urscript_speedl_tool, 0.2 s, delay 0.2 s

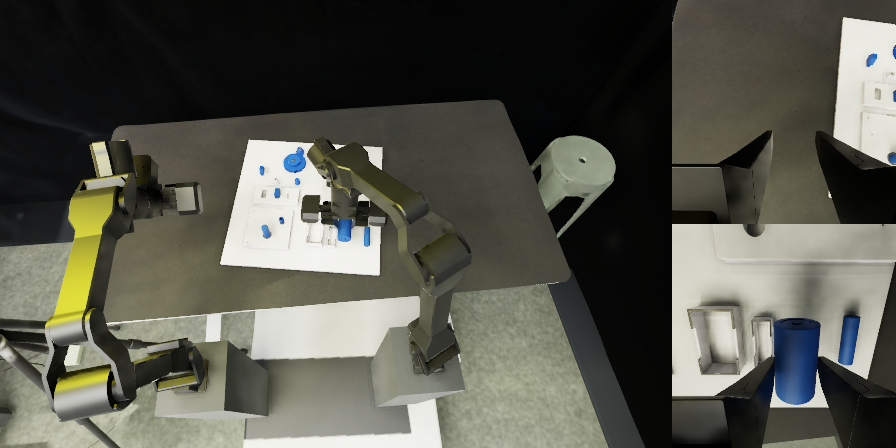R 15 798 416, 0 100 0, 100 0 -6, 28. L -359 684 419, -5 82 56, 100 0 8, 32. Camera 865, 0 88 47, 100 0 0

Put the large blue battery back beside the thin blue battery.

speedl(in_tool([-0.005, 0.016, 0.026, 0.01, 0.03, -0.05]), a=5) # right
rq_move(205) # right
speedl(in_tool([0.000, 0.000, 0.000, 0.00, 0.00, 0.00]), a=5) # left
rq_move(161) # left
